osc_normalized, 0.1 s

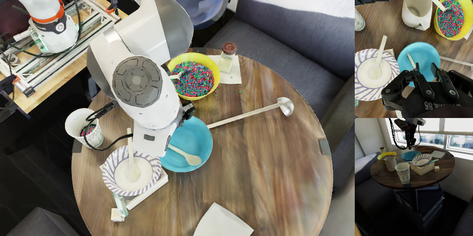R 682 -67 146, -8 28 -96, 33 91 24, 37. Camera 890 -287 786, -30 34 -89, 75 67 0

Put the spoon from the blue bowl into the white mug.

[0.042, -0.007, -0.062, -0.061, -0.032, 0.120, 0.17]
